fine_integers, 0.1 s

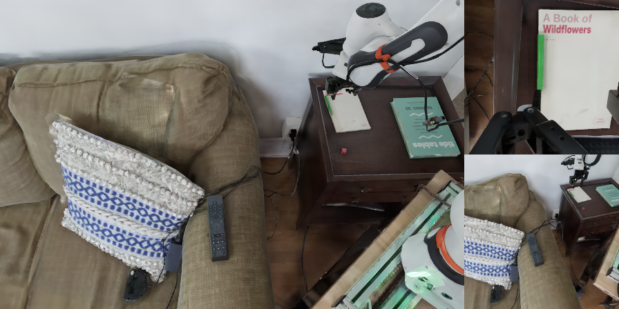R 497 -274 84, -6 -9 -99, -52 -85 11, 70. Camera 209 473 965, 36 -31 -88, -65 -76 0
49715,-27420,8366,29227,-8197,-548,6983

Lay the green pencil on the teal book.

51754,-27005,7295,29992,-8565,-164,6963
